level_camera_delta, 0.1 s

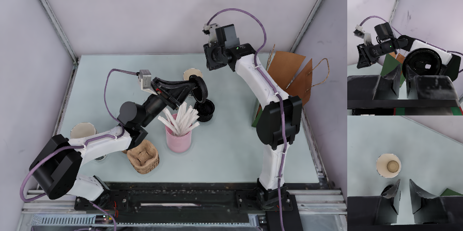R 134 733 673, -28 69 67, 92 -1 39, 20. L 35 580 453, 71 -48 51, 32 -42 -85, 11. Camera 957, -2 86 50, 100 3 0

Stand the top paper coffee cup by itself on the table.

R488530509500498501498 L503508503499500501497
